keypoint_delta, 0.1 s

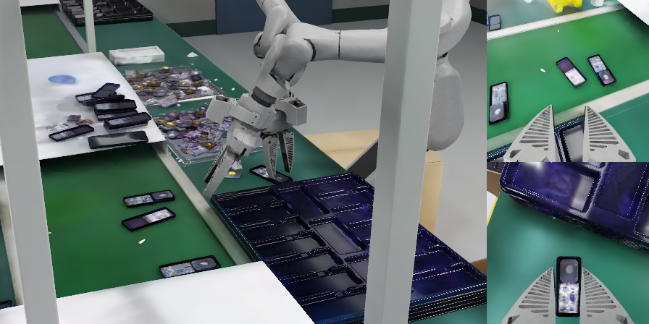R 98 806 1773, 6 100 -5, -75 2 -66, 49. L -80 738 1543, -50 87 -2, -2 1 100, 61. Camera 837, 0 40 91, 100 0 0

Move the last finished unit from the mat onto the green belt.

R495466505503500503495500497 L500500500500500505500500496
